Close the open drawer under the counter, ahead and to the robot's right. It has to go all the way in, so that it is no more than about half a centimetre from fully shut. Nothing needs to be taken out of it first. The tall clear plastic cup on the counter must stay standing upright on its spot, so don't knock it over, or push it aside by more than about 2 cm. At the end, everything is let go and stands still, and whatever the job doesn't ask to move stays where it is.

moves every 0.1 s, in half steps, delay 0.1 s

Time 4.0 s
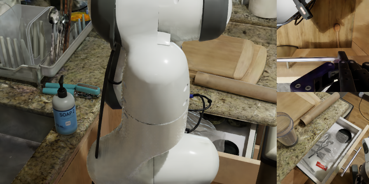C537 R510728479499600501406499535000e504576404

R547566490
R546572488
R544576489
R539568492
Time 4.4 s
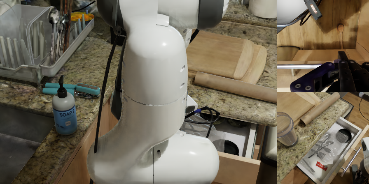C537 R517738476499600501406499534000e506578417

R545574494501498497500
R547578502503498496500
R544568522507498496500
R543560536510498497500
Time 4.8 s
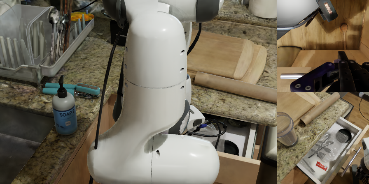C537 R523748475501600503406500534000e508582430

R534540550511498496500
R527522558511498496500
R521510564513498495500
R518502566516498496500
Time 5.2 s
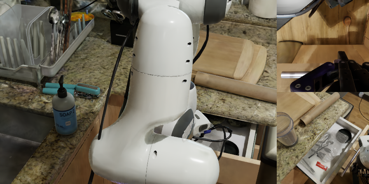C537 R528752481503600508406500534000e513587440

R522500574519498494500
R530496593523498492500
R538496611527498492500
R542496623531498490500
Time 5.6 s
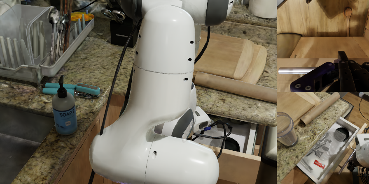C537 R530752489506599515406500534000e515590443

R539496613527496492500
R539496613526496490500
R539498613526496490500
R532496596525496491500
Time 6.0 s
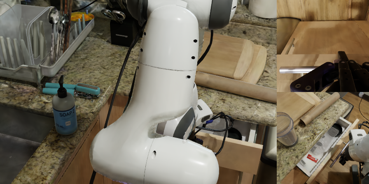C537 R535752502510596527406500535000e518595448

R533498598525496491500
R534498600525496491500
R533498598525496491500
R534498595523496492500
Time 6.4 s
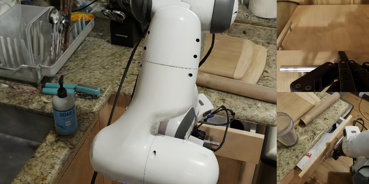C537 R539752514514592537406501534000e520599453

R529498587521496493500
R528498576518496495500
R524498564514498497500
R521500555510498497500e505522518
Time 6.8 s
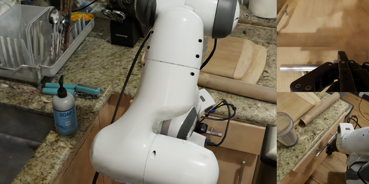C537 R542751524516588545406500534000e522604457

R515500544506498499500e501516513
R511500537
R501498515
R492498498498500501500
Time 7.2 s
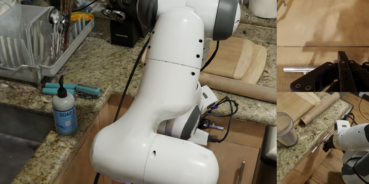C537 R545751529517587547406501533000e523605458

R483488468493500504540
R475476445488500507540
R471438431481500508540
R471394427478500510540
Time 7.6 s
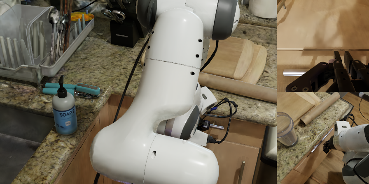C537 R543752525515589543405500532028e521602455

R475372438480502509540
R479368445483502507540
R482400455489504504535
R484438463495502503523
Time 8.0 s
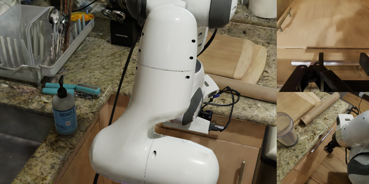C537 R541737520512593535405500532079e517591444

R486470471496502502510
R492490477
R495494482
R495492487
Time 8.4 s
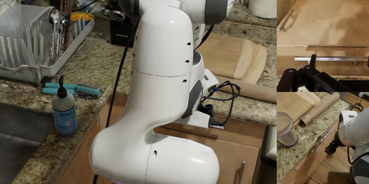C537 R540735518512593534405500532089e514587439

R495490491
R496488493
R497486495
R498488496
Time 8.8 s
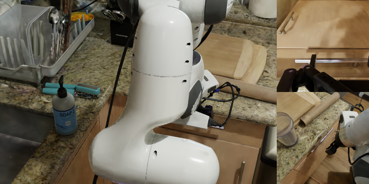C537 R540735517511593534405500533089e513586438

R499492498
hold
hold
R501504502
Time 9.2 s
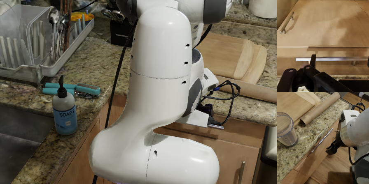C537 R539733516511593534405500533089e513585436

R501504502
R501504502
R501504502
R501504502
R501504502
R501504502
R501504502
R501504502
R501504502
R501504502
R501504502
R501504502
R501504502
R501504502
R501504502
R501502502
R502502504
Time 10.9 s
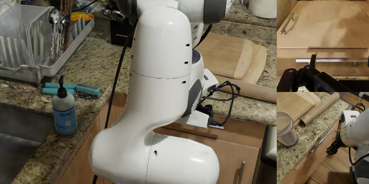C537 R539734516511594533405500533089e513586436

done
